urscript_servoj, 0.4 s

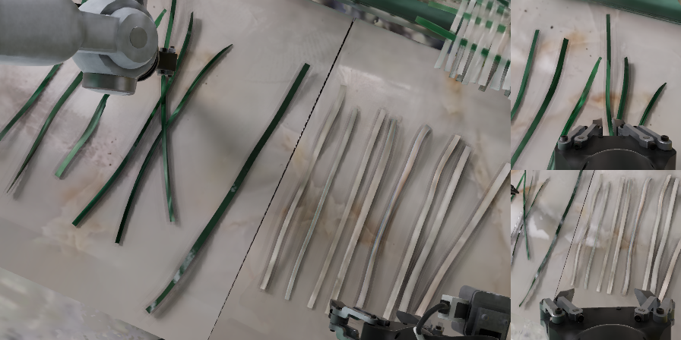R joints -2 13 -63 140 120 -22 43, 282 -128 157, 29 34 -90, 23 -93 -28, 89. L joints -32 -48 105 -91 -149 4 -43, 529 278 41, 33 11 -94, 28 -96 -1, 16. Camera 173 -28 956, 27 11 -96, 37 -93 0
servoj([-0.0332, 0.2333, -1.0913, 2.4445, 2.1029, -0.3810, 0.7486]) # right
rq_move(2) # right
servoj([-0.5579, -0.8331, 1.8338, -1.5893, -2.6028, 0.0679, -0.7487]) # left
rq_move(210) # left

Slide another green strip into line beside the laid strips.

servoj([-0.5045, -0.8265, 1.7710, -1.5451, -2.5726, 0.0569, -0.7626]) # left
rq_move(212) # left
